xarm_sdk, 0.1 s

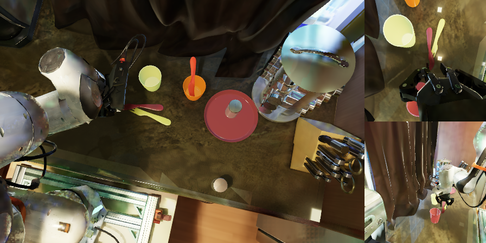R 354 -49 65, 3 -22 -97, -99 -11 0, 42. Camera 146 -314 1024, 20 4 -98, 22 -98 0
arm.set_servo_cartesian([354.5, -49.4, 64.9, 180.0, -13.0, -83.5])
arm.set_gripper_position(405)

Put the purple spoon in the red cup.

arm.set_servo_cartesian([355.1, -51.2, 47.7, 180.0, -13.0, -83.4])
arm.set_gripper_position(402)
